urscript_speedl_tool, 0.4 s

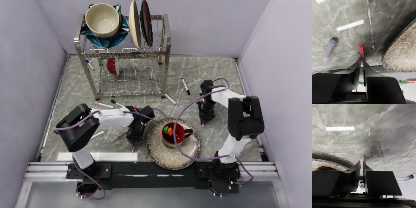R 271 934 441, -2 100 2, 100 2 0, 10. L -88 939 321, 2 100 0, 97 -1 -25, 10. Camera 956, 2 86 51, 100 -2 0

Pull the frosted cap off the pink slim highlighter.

speedl(in_tool([0.001, 0.000, 0.000, 0.00, 0.00, 0.00]), a=5) # right
rq_move(255) # right
speedl(in_tool([0.001, 0.003, -0.001, -0.01, 0.01, 0.02]), a=5) # left
rq_move(255) # left
